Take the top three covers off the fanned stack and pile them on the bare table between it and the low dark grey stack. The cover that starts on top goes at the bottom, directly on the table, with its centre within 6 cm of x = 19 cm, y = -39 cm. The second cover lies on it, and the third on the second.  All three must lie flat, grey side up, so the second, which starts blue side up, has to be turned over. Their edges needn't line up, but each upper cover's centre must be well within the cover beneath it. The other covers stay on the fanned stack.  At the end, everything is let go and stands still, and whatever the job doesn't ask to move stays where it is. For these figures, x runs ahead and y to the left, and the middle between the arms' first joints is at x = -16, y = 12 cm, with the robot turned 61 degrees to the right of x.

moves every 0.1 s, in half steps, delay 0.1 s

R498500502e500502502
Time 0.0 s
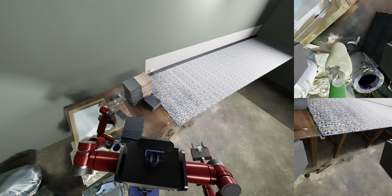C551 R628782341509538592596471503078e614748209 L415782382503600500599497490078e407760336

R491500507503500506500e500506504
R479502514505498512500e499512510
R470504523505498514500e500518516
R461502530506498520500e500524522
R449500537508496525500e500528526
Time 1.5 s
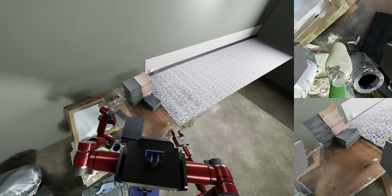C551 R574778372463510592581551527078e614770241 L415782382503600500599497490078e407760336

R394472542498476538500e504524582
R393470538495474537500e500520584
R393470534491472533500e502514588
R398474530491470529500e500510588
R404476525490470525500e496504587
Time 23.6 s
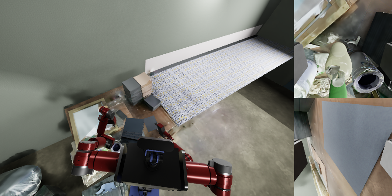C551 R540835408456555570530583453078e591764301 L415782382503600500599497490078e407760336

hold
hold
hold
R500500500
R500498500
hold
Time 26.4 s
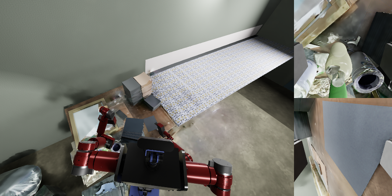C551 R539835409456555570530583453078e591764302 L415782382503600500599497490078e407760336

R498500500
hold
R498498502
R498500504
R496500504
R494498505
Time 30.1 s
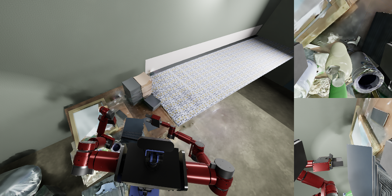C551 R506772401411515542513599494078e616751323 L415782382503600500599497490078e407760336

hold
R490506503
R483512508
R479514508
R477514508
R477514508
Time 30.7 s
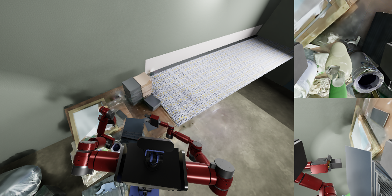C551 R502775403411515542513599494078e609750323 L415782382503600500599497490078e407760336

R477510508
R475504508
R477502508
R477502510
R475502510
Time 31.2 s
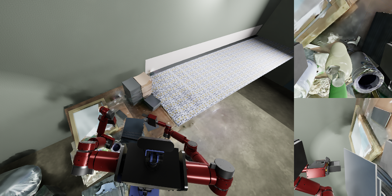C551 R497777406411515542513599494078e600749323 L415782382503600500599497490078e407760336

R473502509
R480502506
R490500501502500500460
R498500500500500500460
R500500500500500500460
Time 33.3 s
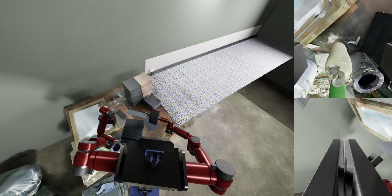C551 R502767412411515543478568431001e607742330 L415782382503600500599497490078e407760336

Re495508494
hold
hold
hold
hold
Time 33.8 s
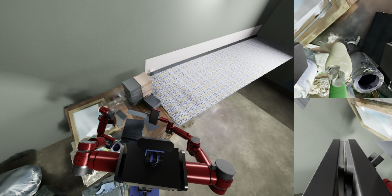C551 R502767412411515543478569431001e607742329 L415782382503600500599497490078e407760336

hold
hold
hold
R502498504496502502500e500500500
R506496518483512510500e496504496
R513494535464524522500e491512491
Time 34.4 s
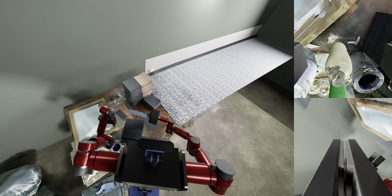C551 R503767413412514545475565429001e606743329 L415782382503600500599497490078e407760336

R520498542447532533500e485516485
R529512548434540540500e482520482
R534532543422544548500e480522478
R535554527411544555500e477526474
R533576509403544557500e475526472
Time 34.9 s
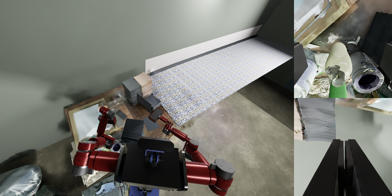C551 R511772425427520565433497426001e602748324 L415782382503600500599497490078e407760336

R525596486401544558500e475528468
R510602459399540558500e473528464
R496602436401536556500e475526466
R483590423406532551500e477522468
R476576418418524544500e477518472
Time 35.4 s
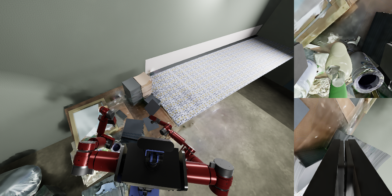C551 R515799416435547559442418502001e596755316 L415782382503600500599497490078e407760336

R473554424433520536500e482516476
R476538440450514527500e486510481
R484520463471506515500e491506489
R495506486490502505500e496502496
hold
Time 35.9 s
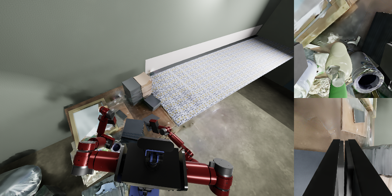C551 R510811400429555543467419549001e592758311 L415782382503600500599497490078e407760336

hold
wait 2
R504510498500496500500
R508522495500494500500
R510524497500494500500
R510524497500492500500
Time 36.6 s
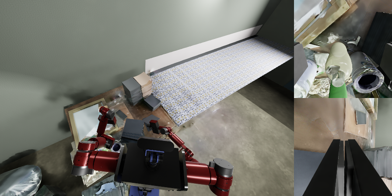C551 R511814399427555541466419548001e592757312 L415782382503600500599497490078e407760336

R508524497500492500500
R508522497500494500500
R508518497500494500500
R506514495498496500514
R504510496498500500511
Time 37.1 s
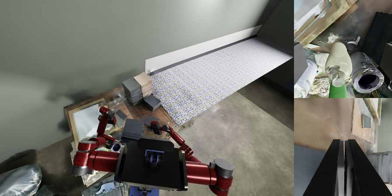C551 R514820398425555536462419545006e592755315 L415782382503600500599497490078e407760336

R507516493502506496505
R511524491505512491500
R509524489503510492500
R507524489503510492505
R509524491505512491505
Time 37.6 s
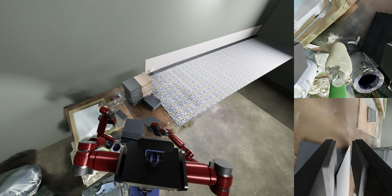C551 R516825397432559545462420547019e593760309 L415782382503600500599497490078e407760336

R507522487503508494500
R507522489503510494505
R509526493505512491505
R505522489503508492500
R503520492503510492505
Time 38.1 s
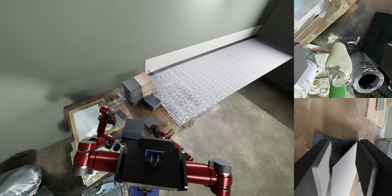C551 R519831395442561553461421547024e590763302 L415782382503600500599497490078e407760336

R505524493505512491505
R501520490503508494500
R501522490500504498505
R503526490498500500505
R503516494
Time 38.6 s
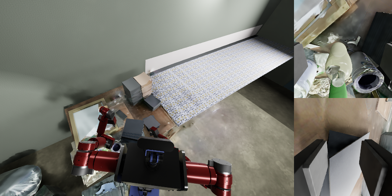C551 R520837394448562559460422548033e586764297 L415782382503600500599497490078e407760336

R509504491
R516498482
R516500480
R518474482500498502500
R520446482502494504500e568526475
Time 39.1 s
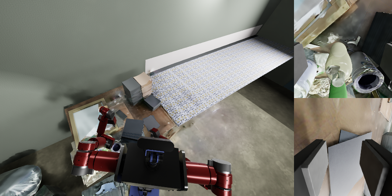C551 R523836390448562558460422548034e591767295 L415782382503600500599497490078e407760336

R510424499509488511517e583516504
R502412516514480517517
R493408529516478517517
R487410537515480515514
R482410540516480517517
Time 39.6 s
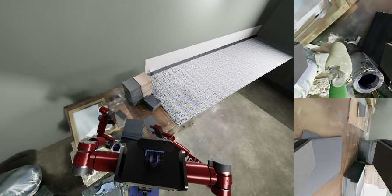C551 R522813393431548554466413534063e610767301 L415782382503600500599497490078e407760336

R478410538516478517514
R479422530513482513500
R490448525511488505500e515456551
R488448523511488505500e481490514
R481450514505492512500
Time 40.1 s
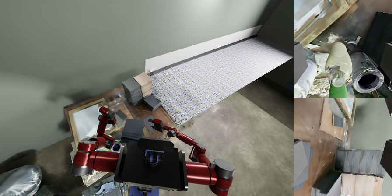C551 R516794400417533545472406518079e619754320 L415782382503600500599497490078e407760336

R473436507507488515500
R460416502512480519500
R461418492510484519500
R468432479509486515500
R485466485507492507500
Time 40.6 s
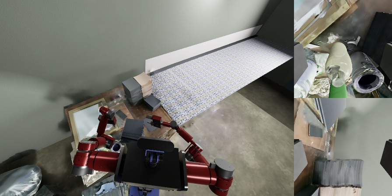C551 R508775399408517535484401506079e612754321 L415782382503600500599497490078e407760336

R496492500
hold
hold
hold
R490506503
R483512508
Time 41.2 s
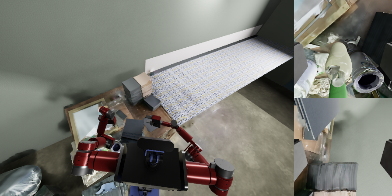C551 R506773398407515533486401504079e610754321 L415782382503600500599497490078e407760336

R477512508
R477512508
R478510506
R477506508
R475504508
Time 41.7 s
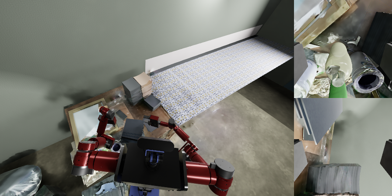C551 R501777401407515533486401504079e602751322 L415782382503600500599497490078e407760336

R476500506
R474500506
R473502509
R474500506
R486496503498502500460
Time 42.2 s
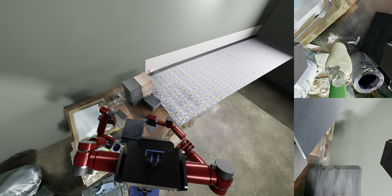C551 R495778403407515533486401504079e593746324 L415782382503600500599497490078e407760336

R496496500498502500460
R502504498500500500460
R500502500500500500460
R500500500500500500471
R500500500500500500491
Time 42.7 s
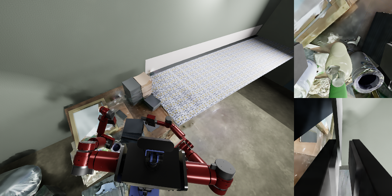C551 R493777403407515534486401505001e592745324 L415782382503600500599497490078e407760336

hold
hold
hold
R513484505
R525468508
R552460517502510500500
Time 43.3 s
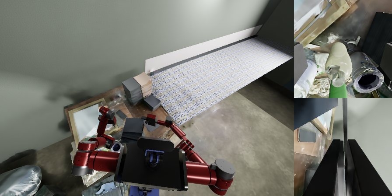C551 R496774404407514534487401505001e598746325 L415782382503600500599497490078e407760336

R571452525502518500500
R578456523502516498500
R581454524502518498500
R581454526502518498500
R581456524502516496500e568498492
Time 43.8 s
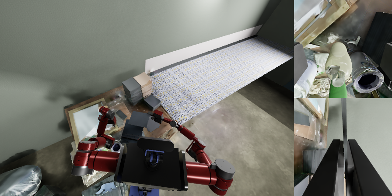C551 R515759411414513550489401508001e619748325 L415782382503600500599497490078e407760336

R577458525502516496500e526542461
R577454525500520500500e512552455
R548474518500514500500e506528473
R510496503
hold
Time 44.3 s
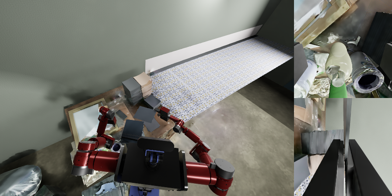C551 R528751415420515559488401508001e627751322 L415782382503600500599497490078e407760336

hold
hold
R502502502e500498502
R505508510498502500500e496500500
R510516517498506496500e490504499
R512524523498510496500e485508495
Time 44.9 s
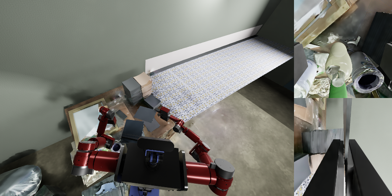C551 R529753417421516560487401509001e626751321 L415782382503600500599497490078e407760336

R515532527495512494500e481510494
R519540530493514493500e477512492
R523546532493516493500e473514491
R525554532491518493500e471514489
R527562530491520491500e467514487
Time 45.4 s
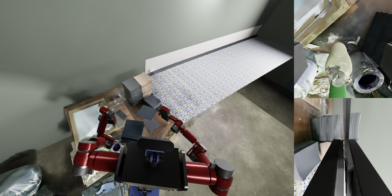C551 R535763425432524569482403516001e620754320 L415782382503600500599497490078e407760336

R528568523491520489500e464516485
R526572518489520489500e464514485
R525576514489520489500e462514485
R525578508489518489500e462514483
R522578500487518489500e462512482
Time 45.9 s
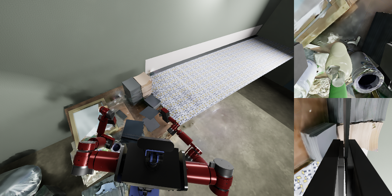C551 R544783431450538578476407529001e611758316 L415782382503600500599497490078e407760336

R519578492489518489500e462512482
R515576487489516489500e464510479
R510572481489514489500e466508481
R506564477491512489500e468508481
R504562476491508489500e472506483
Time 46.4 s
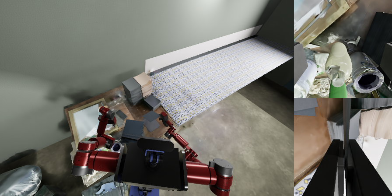C551 R549803429469550580472414543001e601761311 L415782382503600500599497490078e407760336

R498554476493506493500e474504484
R498544476495506492500e479504486
R496536478495504494500e483502490
R496526484496502496500e487502493
R497514492e492500497
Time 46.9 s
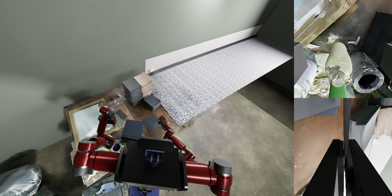C551 R550815423477557579468419549001e596762307 L415782382503600500599497490078e407760336

R498504498e498500498
hold
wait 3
R500512500
R500524500
R500516498
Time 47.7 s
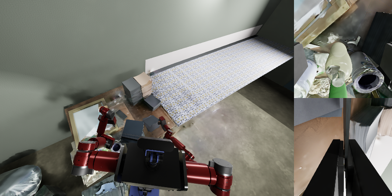C551 R549819422477557579468419549001e594762307 L415782382503600500599497490078e407760336

R502510496500500498514
R503512494500502500510
R505518489496496502505
R505524485494490505500
R507518489496494504500
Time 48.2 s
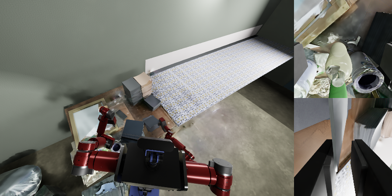C551 R550823420474558577468420550015e595762307 L415782382503600500599497490078e407760336

R507520491494494503505
R505524489494490505505
R505518493496492504500
R507520491496494502505
R505524491494492505505
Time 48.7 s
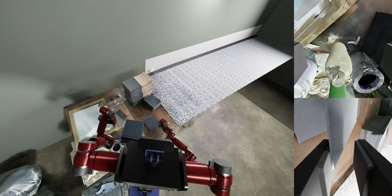C551 R551827418467560573467421551021e599763307 L415782382503600500599497490078e407760336

R505520493494492505500
R506518495496492502506
R505524491496490504506
R506518495496492502500
R510518497498498498505
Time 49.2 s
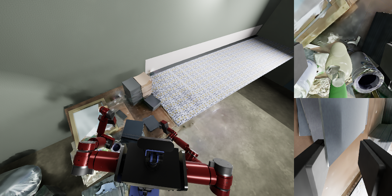C551 R551834415458562566467421553030e603761311 L415782382503600500599497490078e407760336

R506522495
R501520494
R507506489
R512498481
R516500478
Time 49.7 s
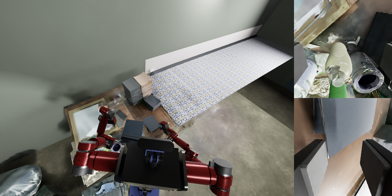C551 R553837413458562566466422552035e605761310 L415782382503600500599497490078e407760336

R518484474
R521468470
R530442459
R533420451
R532422457
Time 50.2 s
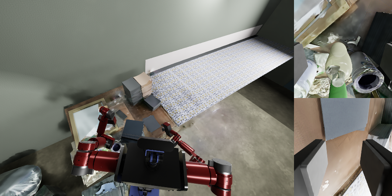C551 R558826405458563566466422553035e618768300 L415782382503600500599497490078e407760336

R527426465
R514460483e533496493
R506492495e514496503
hold
hold
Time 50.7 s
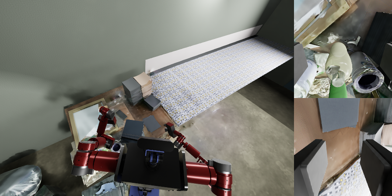C551 R562814399458562566467422553035e628769294 L415782382503600500599497490078e407760336

hold
hold
hold
hold
hold
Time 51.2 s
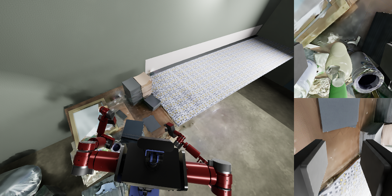C551 R563814399458562566467422553035e628769294 L415782382503600500599497490078e407760336

hold
hold
hold
hold
hold
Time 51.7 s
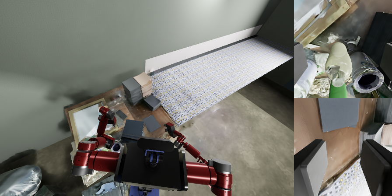C551 R563814399458562566467422553035e628769294 L415782382503600500599497490078e407760336

hold
hold
hold
hold
hold
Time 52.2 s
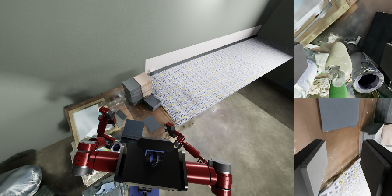C551 R563814399458562566467422553035e628769294 L415782382503600500599497490078e407760336

done
